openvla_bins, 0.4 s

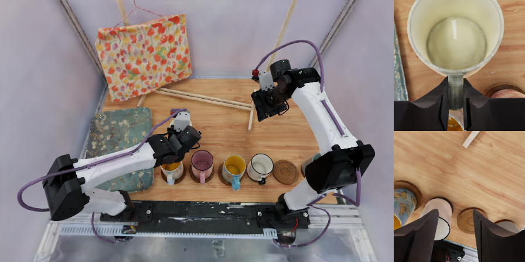R 261 -60 762, -14 19 97, 91 -36 20, 46. L -71 37 798, 0 -36 93, 99 11 4, 16. Camera 856, -2 -51 -86

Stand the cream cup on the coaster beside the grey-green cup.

120 127 129 128 129 129 129 188 130 140 123 170 202 0
